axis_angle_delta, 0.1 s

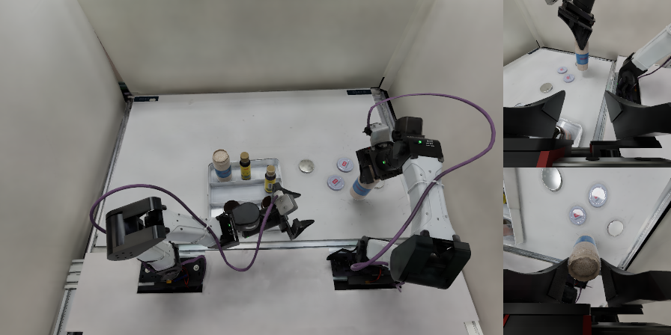R 225 -326 181, 41 14 -90, 29 -96 -2, 59. L 126 -107 182, 35 -94 0, -94 -35 0, 85. Camera -189 35 950, 51 1 -86, -2 -100 -2

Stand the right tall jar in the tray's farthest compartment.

right position: 1.9 2.3 0.5; rotation: -0.22 0.50 -0.84 3.1; gripper: 1.7
left position: 0.0 0.0 0.0; rotation: 0.62 -0.69 -0.37 0.1; gripper: 8.6
